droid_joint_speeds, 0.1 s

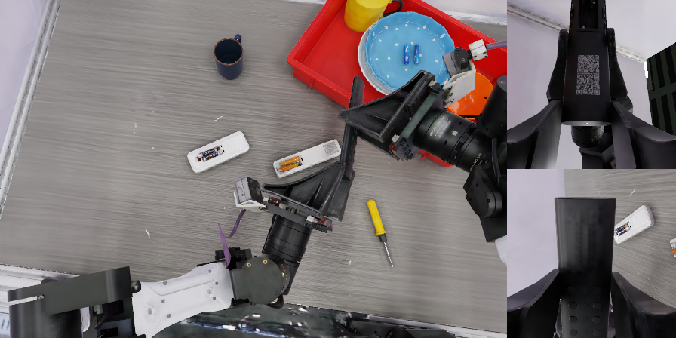R joints 7 81 67 -21 -40 48, 349 -127 265, 53 73 -44, 0 -52 -86, 39. L joints -71 112 51 76 -56 -107, 268 -109 255, 96 -25 14, 1 51 86, 40. Camera 145 1 756, 22 2 -98, 13 -99 0

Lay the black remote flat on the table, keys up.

[0.01, -0.01, 0.02, -0.04, 0.00, -0.02, 0.71, 0.00, 0.00, 0.00, 0.00, 0.00, 0.00, 0.71]
